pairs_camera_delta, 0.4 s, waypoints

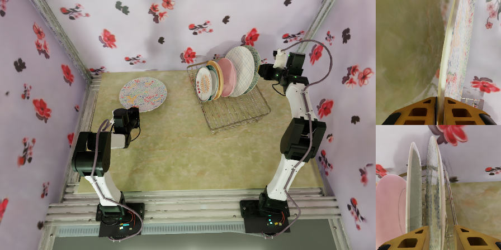R 346 -260 991, -34 -45 82, 93 -4 36, 20. L -256 -73 1085, 14 -58 80, 5 -81 -59, 4. Camera 982, -2 -47 -88

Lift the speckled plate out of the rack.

R: position x=-4 y=-11 z=+16 rotation rx=-0.1 ry=+0.4 rz=-0.1 grip=+1 | L: position x=+0 y=+2 z=+5 rotation rx=-0.2 ry=-0.3 rz=+0.3 grip=-4
